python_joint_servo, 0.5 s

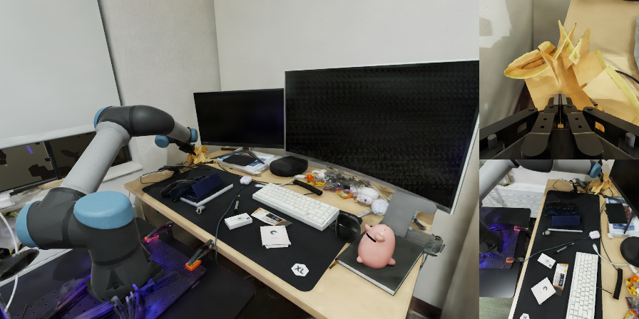R joints -153 -26 49 -138 -112 17, 807 461 45, 52 -16 -84, 3 -98 21, 1. Camera -249 -547 506, 80 50 -34, 51 -86 -6
arm.servo_j([-2.665, -0.452, 0.855, -2.404, -1.962, 0.299])
arm.gripper.move(0.001)

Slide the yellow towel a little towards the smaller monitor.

arm.servo_j([-2.651, -0.426, 0.838, -2.430, -2.060, 0.266])
arm.gripper.move(0.000)
